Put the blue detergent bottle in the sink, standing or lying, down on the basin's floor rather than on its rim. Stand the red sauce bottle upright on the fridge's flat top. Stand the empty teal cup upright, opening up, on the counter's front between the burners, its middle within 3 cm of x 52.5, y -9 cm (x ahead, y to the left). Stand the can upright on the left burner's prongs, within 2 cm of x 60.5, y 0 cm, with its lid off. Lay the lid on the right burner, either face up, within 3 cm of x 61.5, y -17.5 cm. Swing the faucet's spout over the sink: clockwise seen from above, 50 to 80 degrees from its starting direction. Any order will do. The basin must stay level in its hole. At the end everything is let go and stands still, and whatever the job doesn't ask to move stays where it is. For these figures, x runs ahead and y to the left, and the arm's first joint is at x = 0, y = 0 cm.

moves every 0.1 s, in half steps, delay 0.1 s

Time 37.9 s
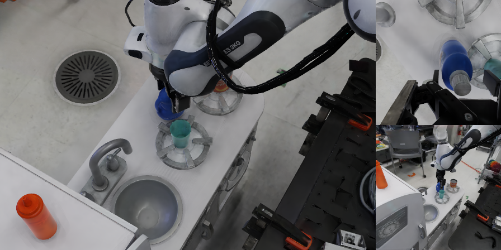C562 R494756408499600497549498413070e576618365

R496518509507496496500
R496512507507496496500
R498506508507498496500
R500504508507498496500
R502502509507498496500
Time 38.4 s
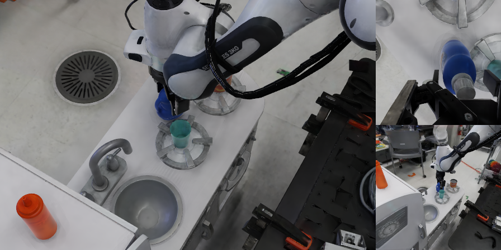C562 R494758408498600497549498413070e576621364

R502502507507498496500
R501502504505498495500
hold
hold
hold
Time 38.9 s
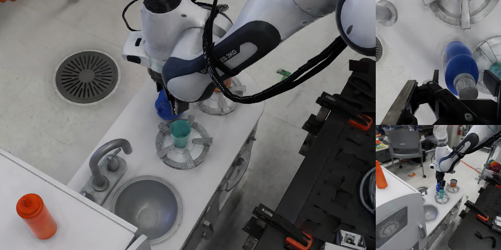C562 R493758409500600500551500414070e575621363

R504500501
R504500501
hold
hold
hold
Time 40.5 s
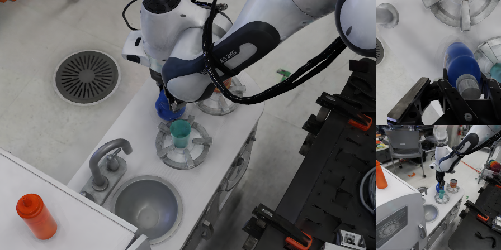C562 R494758409500600500549500413043e575621363

hold
R499500496
R499500496
R499500496
R499500496
R501488496
R501478496
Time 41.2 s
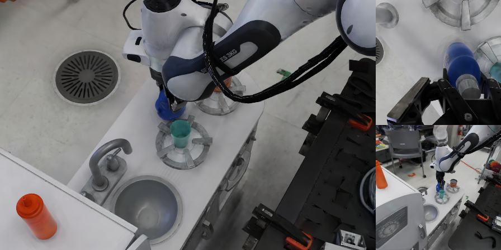C562 R494758409500600500550500413043e575621363

R501456498
R502436501
R505426503
R510424503
R513442499
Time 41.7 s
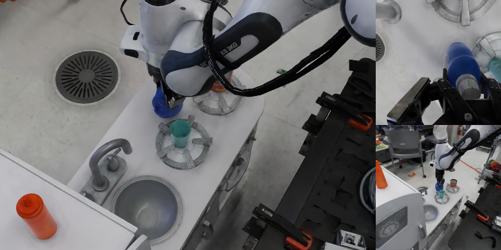C562 R492752409498600499550500413043e576617364

R515460498
R516474496
R514482495
R511484499
R510482501
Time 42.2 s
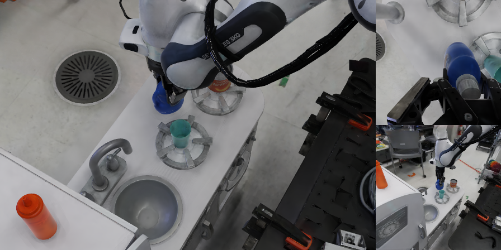C562 R493749409499600499551499414043e576613365

R507482504
R507486504
R505492503
R504498501
R504502501
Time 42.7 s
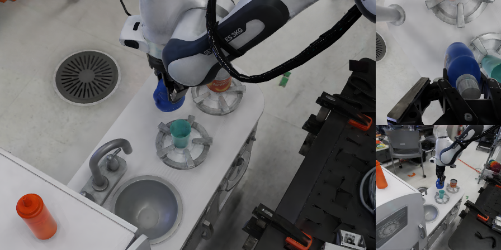C562 R494747409499600499550499413043e577610365

R502504501
R499504502
R497502503
R495502503
R493502502
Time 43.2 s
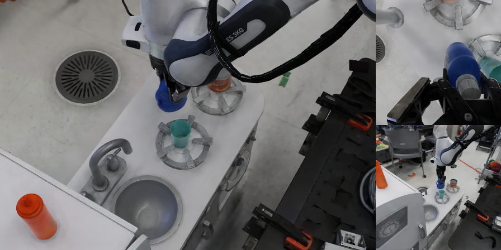C562 R494747409500600499550499413043e577610365

R493502502
R493502502
R495502503
R495502503
R497502503
R497502503
hold
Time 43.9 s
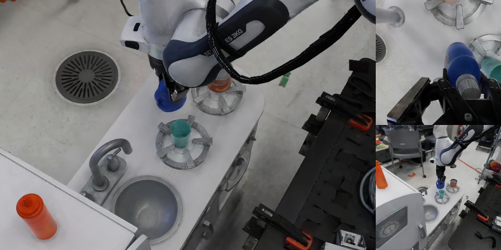C562 R494747409500600500550499413043e576610365

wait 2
R499504498
R499480498500508500490
R499456498500516500490
R500410494500530500490
R502370486500542500490
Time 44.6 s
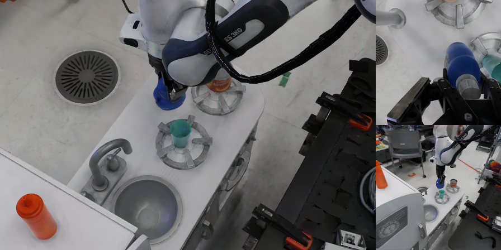C562 R493744410499600500544501410043e576606364

R506358444499550498490
R513362402497552495490
R520404375495548495490
R527442366497542495490
R529472373497538495490
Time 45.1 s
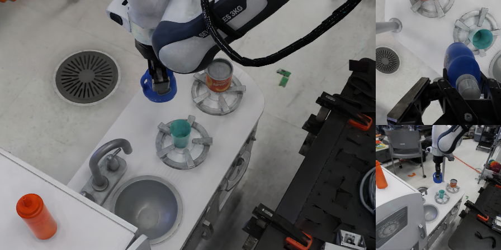C562 R488725398499600500514500401043e576591360

R531488407499528498490
R527492414501528498490
R522492417500530500490
R516490405500534500490
R515488419500526500490
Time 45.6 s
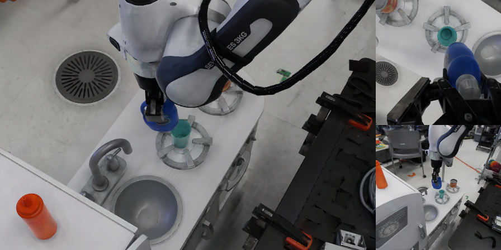C562 R489726381500600500494500400043e572583354

R511494418500526500490
R507504419500528500490
R502512412500532500490
R504512429500526500490
R497524433500526500490
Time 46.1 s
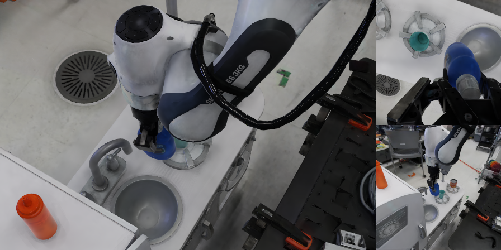C562 R487728366500600500476500403043e568582347

R491538438500528500490
R486554436500532500490
R487550447499526502490
R479562453499526502490
R472570458499528502490
